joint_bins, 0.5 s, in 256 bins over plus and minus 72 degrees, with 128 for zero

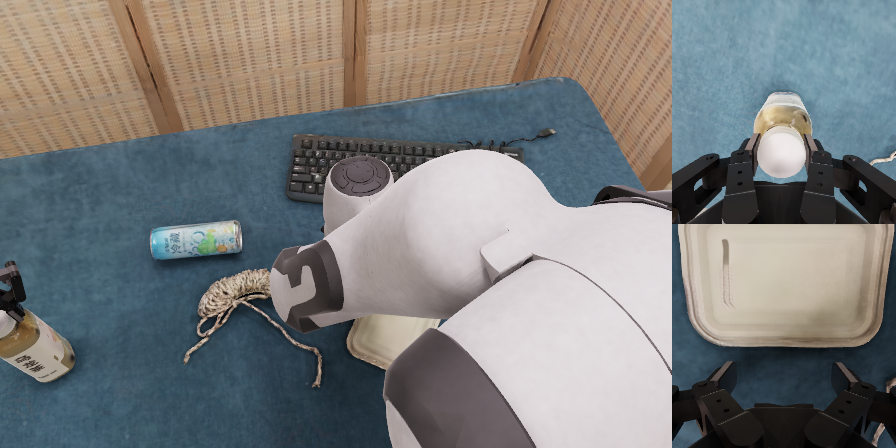R joints 31 23 -16 -136 15 157 86, 485 -130 27, 0 0 -100, -79 61 0, 85. L joints 23 0 -10 -137 0 137 -53, 481 359 176, 0 0 -100, 37 -93 0, 37. Camera 115 -21 879, 51 -11 -86, -21 -98 0

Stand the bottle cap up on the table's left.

127 130 129 129 129 130 127 255 128 128 128 129 128 126 129 239
